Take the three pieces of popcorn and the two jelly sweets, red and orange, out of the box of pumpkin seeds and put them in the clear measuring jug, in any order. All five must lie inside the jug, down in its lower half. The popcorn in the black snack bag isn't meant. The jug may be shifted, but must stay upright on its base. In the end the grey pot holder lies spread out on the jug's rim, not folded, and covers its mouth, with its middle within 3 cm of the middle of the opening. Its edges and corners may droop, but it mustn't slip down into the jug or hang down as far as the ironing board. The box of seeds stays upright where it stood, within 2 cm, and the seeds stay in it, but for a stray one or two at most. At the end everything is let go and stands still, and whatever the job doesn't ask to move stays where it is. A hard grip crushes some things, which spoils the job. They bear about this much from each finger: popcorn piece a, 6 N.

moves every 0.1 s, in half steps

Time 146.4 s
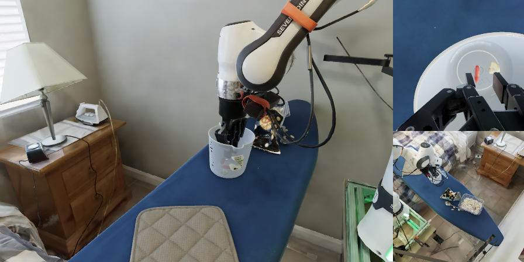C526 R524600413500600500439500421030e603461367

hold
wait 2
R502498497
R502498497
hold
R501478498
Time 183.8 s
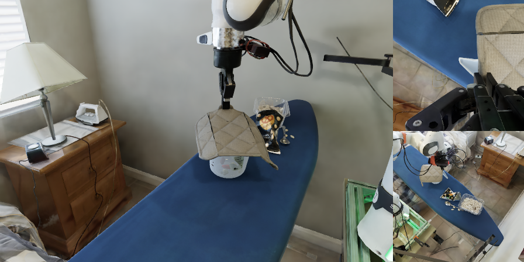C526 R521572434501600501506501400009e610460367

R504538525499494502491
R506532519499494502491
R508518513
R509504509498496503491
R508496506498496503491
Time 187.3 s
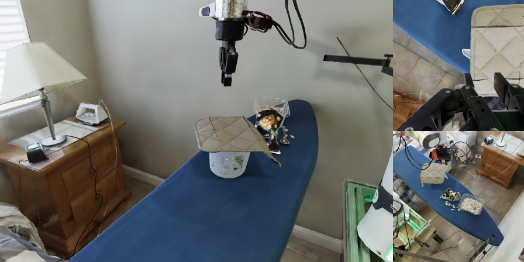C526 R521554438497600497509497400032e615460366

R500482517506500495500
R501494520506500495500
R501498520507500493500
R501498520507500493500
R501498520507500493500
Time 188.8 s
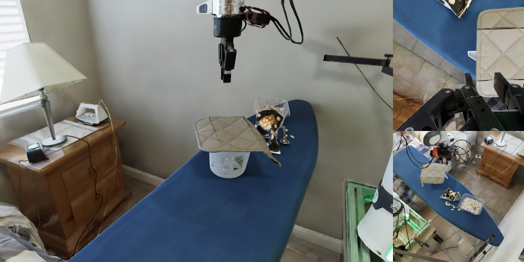C526 R521552440501600500508500400032e613460367

hold
hold
hold
hold
hold
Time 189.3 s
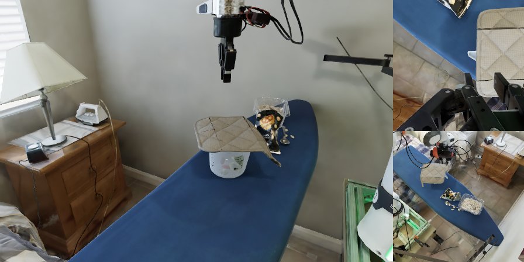C526 R521552440501600500508500400032e613460367

hold
hold
hold
hold
hold
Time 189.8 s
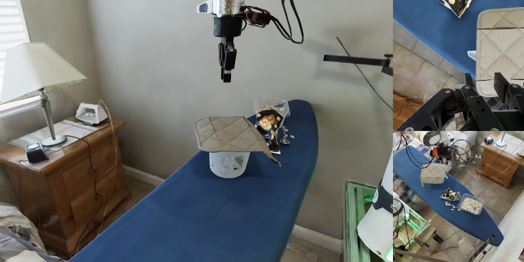C526 R521552440501600500508500400032e613460367

hold
hold
hold
hold
hold
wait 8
done
